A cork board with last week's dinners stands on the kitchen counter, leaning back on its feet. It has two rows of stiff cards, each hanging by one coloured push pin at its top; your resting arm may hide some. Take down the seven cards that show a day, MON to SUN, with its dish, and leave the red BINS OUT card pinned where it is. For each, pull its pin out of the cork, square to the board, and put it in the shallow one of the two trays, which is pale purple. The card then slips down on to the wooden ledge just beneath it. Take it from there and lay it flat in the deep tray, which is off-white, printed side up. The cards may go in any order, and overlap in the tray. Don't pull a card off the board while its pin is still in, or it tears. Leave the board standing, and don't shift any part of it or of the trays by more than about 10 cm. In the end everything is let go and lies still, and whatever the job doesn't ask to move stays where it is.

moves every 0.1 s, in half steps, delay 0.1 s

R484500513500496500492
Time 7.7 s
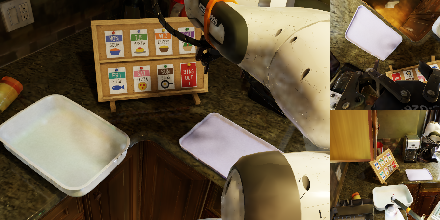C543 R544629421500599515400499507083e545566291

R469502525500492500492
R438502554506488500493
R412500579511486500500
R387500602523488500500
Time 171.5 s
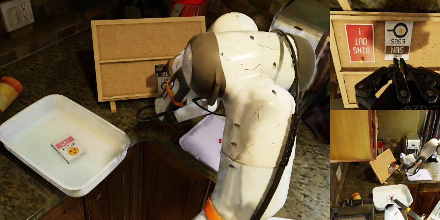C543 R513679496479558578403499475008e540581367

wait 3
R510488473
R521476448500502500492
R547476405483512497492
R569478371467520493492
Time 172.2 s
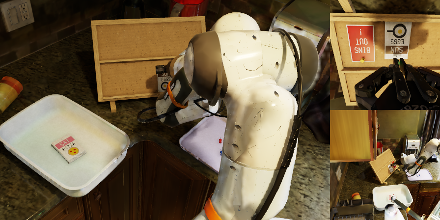C543 R514678493479558579403498475008e540579364

R590490347450526490492
R602496333441530489492
R609510329434530490492
R609524329432530494492
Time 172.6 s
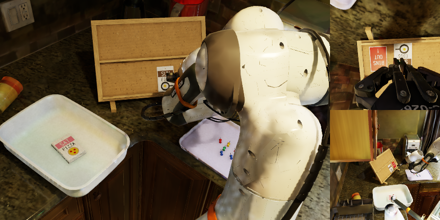C543 R527679474491576564401499487008e543569347

R602540336432522497492
R599554344434518499492
R592570366442514501492
R585578384451514501492
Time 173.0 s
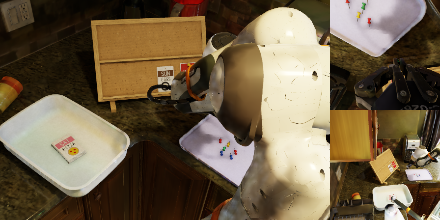C543 R544685450501594534400500502008e545564331

R564584414469510503492
R545586438482508504492
R525578463493504504492
R513570487
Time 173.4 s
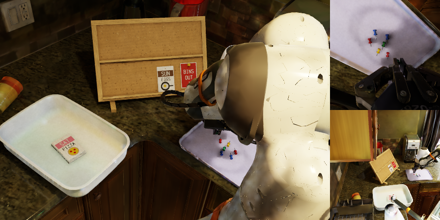C543 R554695436503598518400501508008e547564330

R504546504
R501528513
R503512517
R503506517
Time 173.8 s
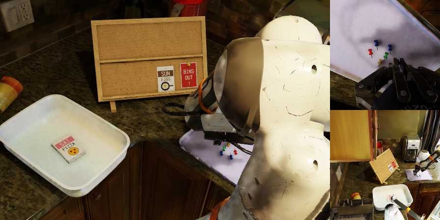C543 R555703432502599517400501510008e547564334

R503504517
R503504517
R501504516
R500504514
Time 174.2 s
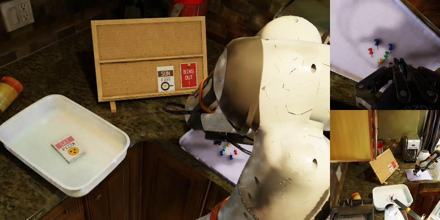C543 R556703432502598518400500509008e547564334

R499502513
R496500510
R497500506
hold
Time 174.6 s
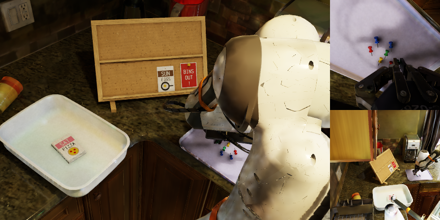C543 R556704434501598518400500509008e547565336

hold
hold
hold
R500498497497502500514
R500496497497502500513
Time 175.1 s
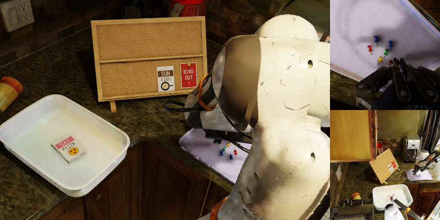C543 R556704434501598518400500509008e547565336

R490468507497500500513
R484442516497498500505
R456418550511490500500
R429402576524484499500
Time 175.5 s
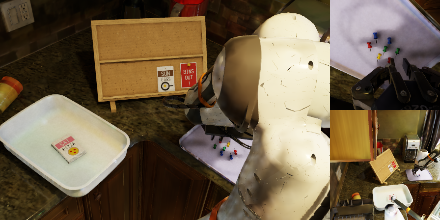C543 R555701437501598518400500508021e547565336

R407412599540480500540
R393426616552478499540
R390452625561478501540
R388472632562478503540
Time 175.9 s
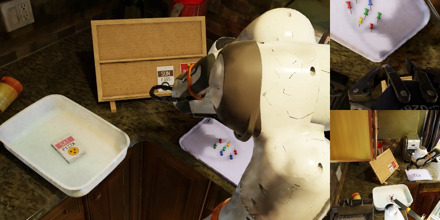C543 R541686453498592539400499497038e545565335

R391494637564478504533
R393508647564478507524
R401524650557478508515
R408536649548480508506
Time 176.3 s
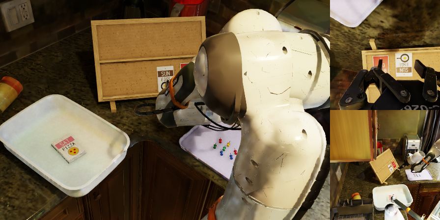C543 R527682470491576564401500487069e542568345

R428546634533486507500
R445548620520490506500
R460540596511494506500
R469528576507496504500
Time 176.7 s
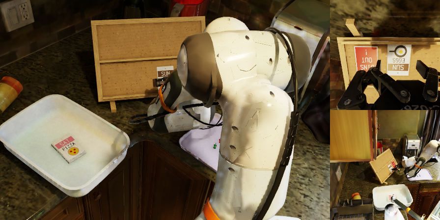C543 R517688488485563576402501480075e537580366

R477512548506496506500
R483502528504496504500
R487498513504498504500
R489496506
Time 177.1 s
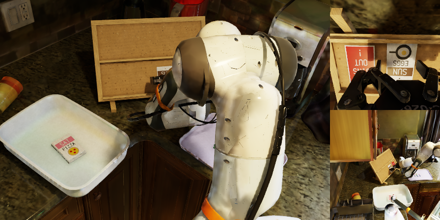C543 R514692497484561577402501479075e536586373

R490496501
R490496501
R492498500
R494498500
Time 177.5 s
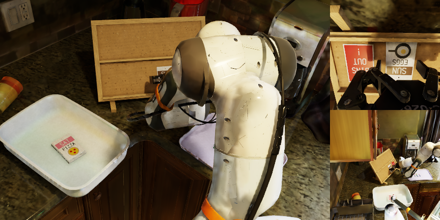C543 R513692497483561578402501478075e536587374

hold
hold
hold
hold
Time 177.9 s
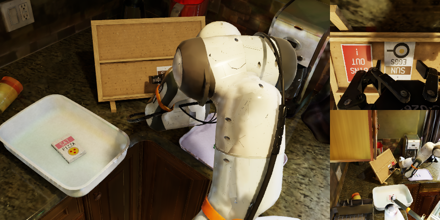C543 R513692497482560578402500478075e536587374

hold
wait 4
R501502501499500499495
R500502503499500499495
R500502503499500499490
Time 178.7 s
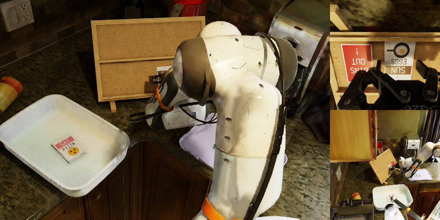C543 R513691497482560578402500478072e536587374

R500502503499500499495
R501504501499500499489
R501504501499500499494
R500504500499500499460
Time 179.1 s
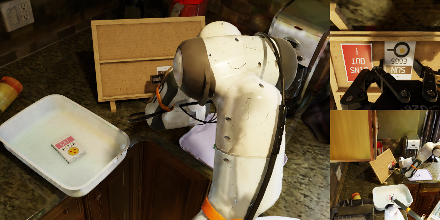C543 R513691497482560578402500478063e536587374

R500504500497500500460
R501502499497500500460
R501502499497500500460
R503490486
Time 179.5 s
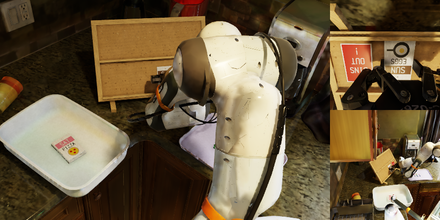C543 R513691497482560578402500478061e536586373

R503476472
R493452439497496500490
R482430408496494499490
R459418371482492496490
R438412344466488492490
R414416329453484487490
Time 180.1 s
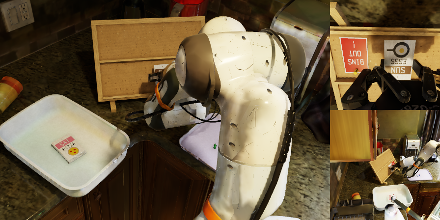C543 R508685490480562576403500475061e537580366

R404418322448482484490
R402434323446480480490
R402450329446478477490
R397470340448474476490
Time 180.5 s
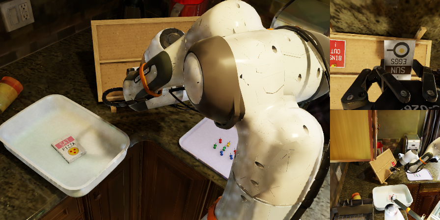C543 R493675472479579558406499467061e537568346

R390482353448472476490
R380494369449470475490
R373504378449468475490
R367520387450468473490
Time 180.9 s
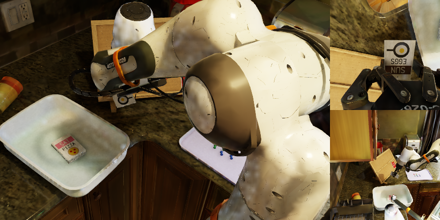C543 R474671447487595528412502452061e535565334

R363536397450468473490
R364564410459468476490
R367584421467470479490
R388608436480476486490
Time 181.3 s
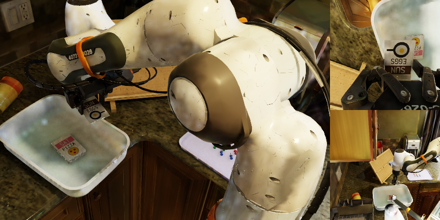C543 R455675429497600504422501438061e529568341

R405620448489482492490
R435616466493488496490
R455608480497492500490
R470584493
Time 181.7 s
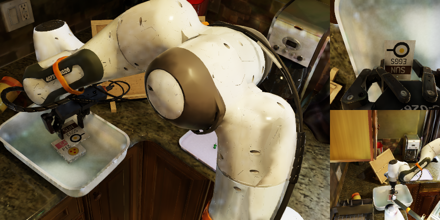C543 R442692421503600497429500430061e521574351

R480566497
R486538500
R489518500
R492504500
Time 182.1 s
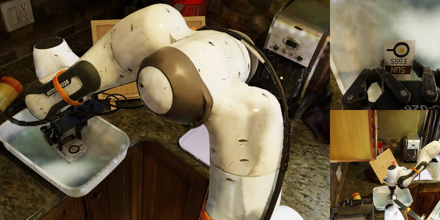C543 R440702420502600496430499429061e519578356

R492500500
R493500499
R494500497
hold
